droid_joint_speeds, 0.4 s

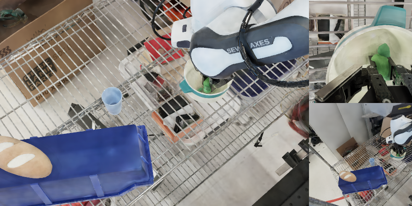R joints -19 54 16 -92 -21 133 -86, 632 -65 18, -16 -1 -99, -99 -4 16, 22. Camera 340 332 864, 35 -26 -90, -60 -80 0

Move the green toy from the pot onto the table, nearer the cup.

[-0.04, -0.19, 0.07, -0.02, 0.04, -0.18, -0.02, 1.00]
